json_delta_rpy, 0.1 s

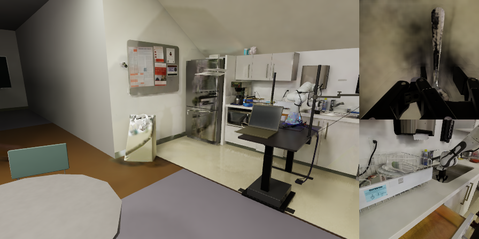R 660 -158 -132, -2 0 -100, -67 -74 1, 42. Camera -3007 -694 587, 71 67 -23, 69 -73 0

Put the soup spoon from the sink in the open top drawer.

{"arm": {"position": {"x": 0.2, "y": -0.1, "z": -1.4}, "rotation": {"roll": 0.2, "pitch": 0.0, "yaw": 0.2}, "grip": 0.02}}
